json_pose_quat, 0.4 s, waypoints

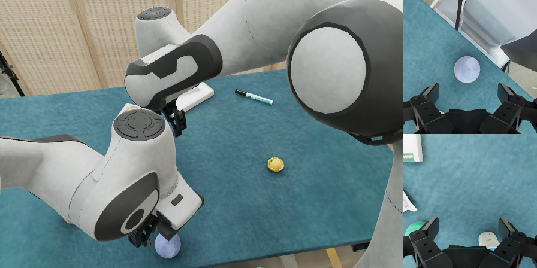R 543 51 141, 0 1 -100, -80 -61 -1, 85. L 249 57 139, -1 1 -100, -72 69 1, 85. Camera -29 -12 771, 65 -4 -76, -6 -100 0
{"right": {"position": [0.543, 0.051, 0.141], "rotation": [0.003, -0.896, 0.444, 0.000], "gripper": 0.085}, "left": {"position": [0.249, 0.057, 0.139], "rotation": [0.002, 0.393, -0.920, -0.004], "gripper": 0.085}}

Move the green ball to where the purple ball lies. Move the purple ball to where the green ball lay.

{"done": true}
